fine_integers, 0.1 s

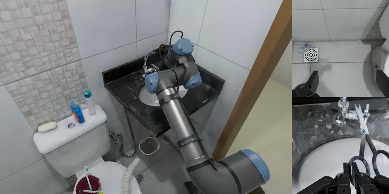R 505 -547 95, 54 -10 -83, -10 -99 6, 8. L 371 363 -70, 47 1 -88, 2 -100 0, 87. Camera -118 1 701, 60 -43 -68, -58 -81 1
50476,-54731,9499,29288,-1188,8748,791,37141,36339,-7026,-30380,-234,-7671,8743

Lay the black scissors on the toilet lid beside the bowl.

52390,-43410,7853,29034,1912,10097,30,37141,36339,-7024,-30380,-235,-7672,8755
